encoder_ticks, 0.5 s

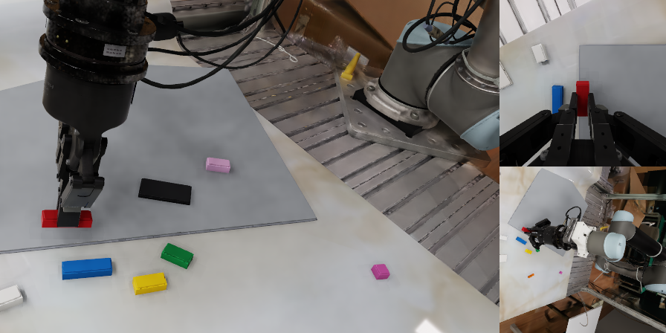R joints -15 -71 95 -122 -84 10, 655 -30 47, 16 6 -98, -38 -92 -12, 15. Camera 833 290 427, -65 -45 -61, -70 67 25
1878,1245,3125,664,1088,2161,15

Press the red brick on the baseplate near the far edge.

1865,1261,3115,651,1100,2157,0
